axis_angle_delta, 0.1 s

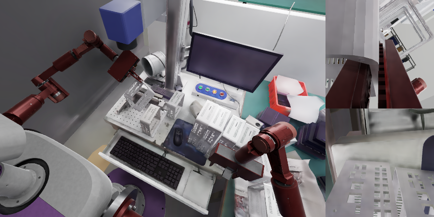R 321 -418 126, -1 2 -100, 7 100 2, 92. L 534 106 253, -15 -91 -38, 77 -35 53, 3. Camera 75 -249 789, 52 25 -81, 44 -90 0

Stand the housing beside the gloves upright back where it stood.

left position: -0.4 -2.1 1.8; rotation: -0.67 -0.67 -0.32 9.2; gripper: 0.0
